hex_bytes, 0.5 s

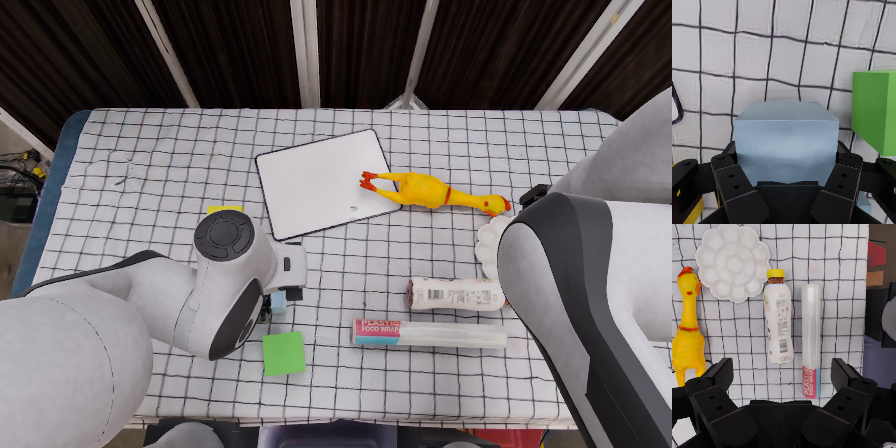R 260 525 155, 0 100 -1, -8 -1 -100, 85. L -126 762 161, -1 100 1, 6 1 -100, 65. Camera 833, 1 93 37, 100 -1 0

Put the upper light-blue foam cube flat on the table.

8008008008008008000028837DF78B80580EC24B21
